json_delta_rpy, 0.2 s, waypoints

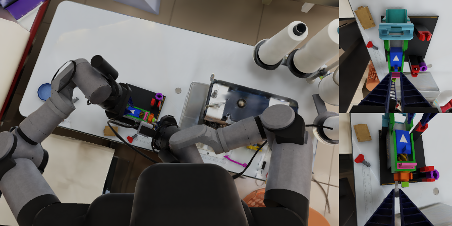R 298 46 86, 40 40 -83, 90 -35 27, 11. L 346 137 149, -7 -23 -97, 95 -32 1, 19. Camera 145 -1 1159, 18 0 -98, 0 -100 0

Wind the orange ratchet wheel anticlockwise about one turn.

{"right": {"position": {"x": 4.6, "y": -1.9, "z": -2.2}, "rotation": {"roll": 0.0, "pitch": 0.0, "yaw": -0.6}, "grip": 0.00}, "left": {"position": {"x": -0.1, "y": 0.1, "z": -0.1}, "rotation": {"roll": 0.0, "pitch": 0.1, "yaw": 0.1}, "grip": 0.19}}
